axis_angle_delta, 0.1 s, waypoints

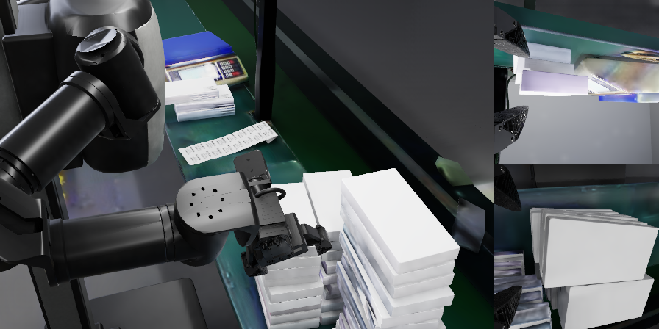R 248 -386 227, 38 39 -84, 93 -17 34, 92. L 155 578 80, 89 45 -11, 10 5 99, 63. Camera -41 -1039 926, 25 79 -57, 95 -30 0

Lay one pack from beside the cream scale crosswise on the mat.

right position: 0.0 0.0 0.0; rotation: -0.91 0.40 -0.12 0.7; gripper: 9.2
left position: 1.2 0.6 -0.3; rotation: 0.29 -0.90 0.33 1.8; gripper: 5.7
